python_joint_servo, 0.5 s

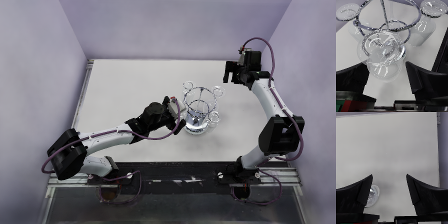R joints 1 90 79 -30 1 3, 435 -296 221, 76 -1 -65, -3 -100 -3, 86. L joints -54 72 39 16 3 6, 234 -18 189, 51 -80 -30, -85 -51 -9, 86. Camera -203 58 957, 51 -3 -86, -1 -100 3
right.servo_j([0.017, 1.563, 1.380, -0.517, 0.023, 0.054])
right.gripper.move(0.086)
left.servo_j([-0.946, 1.256, 0.673, 0.283, 0.054, 0.100])
left.gripper.move(0.086)

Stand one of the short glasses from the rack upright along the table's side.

left.servo_j([-0.948, 1.257, 0.695, 0.289, 0.029, 0.084])
